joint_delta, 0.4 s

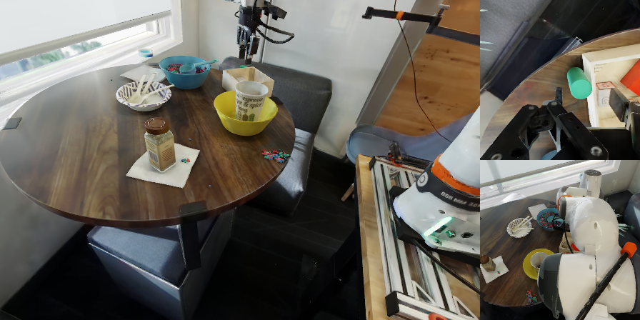R joints -21 33 -9 -85 6 119 -74, 621 -334 86, 0 1 -100, -66 75 1, 58. Camera 365 513 371, 19 -73 -66, -93 -34 11

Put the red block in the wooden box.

R544499444492533503901499
